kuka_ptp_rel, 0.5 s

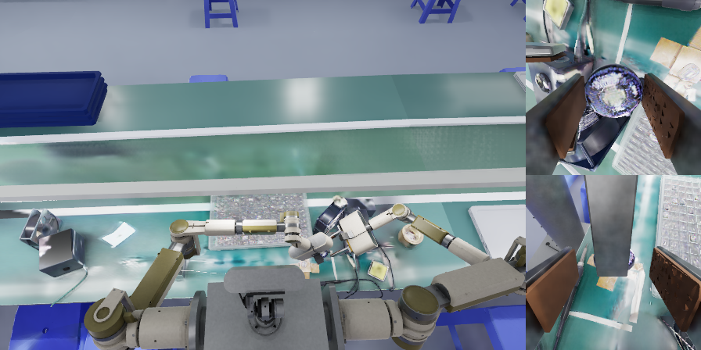R joints -26 15 -105 131 63 -97, 307 -276 189, -20 74 -65, 97 26 0, 57. L joints 18 108 -74 117 -62 -109, 297 -244 163, 13 -48 -87, -22 84 -50, 44. Camera -106 8 1372, 54 -2 -84, -4 -100 0

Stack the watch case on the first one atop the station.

R: PTP_REL {A1 -1.18, A2 1.55, A3 0.00, A4 -0.84, A5 -1.69, A6 0.52}
R: GRIP(58.3)
L: GRIP(39.7)
